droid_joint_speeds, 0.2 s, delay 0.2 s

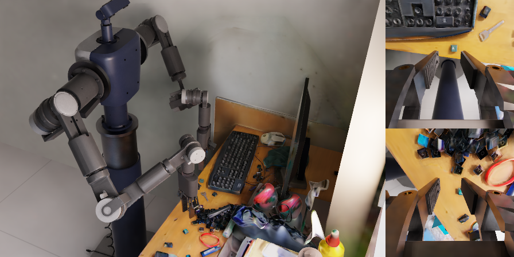R joints -49 68 54 -101 44 119 -14, 432 -261 67, 1 0 -100, 85 -53 0, 35. L joints -123 -113 152 -86 -23 118 -76, 398 8 88, -1 -1 -100, 3 -100 1, 36. Camera 869 -1413 1300, -28 78 -56, 94 34 0

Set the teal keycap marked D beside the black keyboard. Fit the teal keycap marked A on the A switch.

[-0.01, -0.11, -0.17, 0.09, 0.06, -0.24, 0.04, 0.52, 0.00, -0.02, 0.01, 0.00, 0.00, 0.02, -0.01, 0.53]
